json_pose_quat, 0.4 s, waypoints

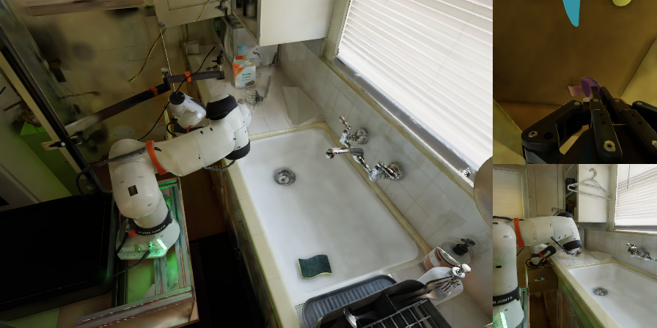R 155 666 96, 2 54 -84, -100 -5 -5, 4. Camera 179 -520 1008, 18 65 -74, 96 -27 0
{"arm": {"position": [0.155, 0.666, 0.096], "rotation": [0.210, -0.699, 0.658, 0.186], "gripper": 0.004}}

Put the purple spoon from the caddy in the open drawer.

{"arm": {"position": [0.158, 0.655, 0.045], "rotation": [0.217, -0.696, 0.661, 0.176], "gripper": 0.000}}
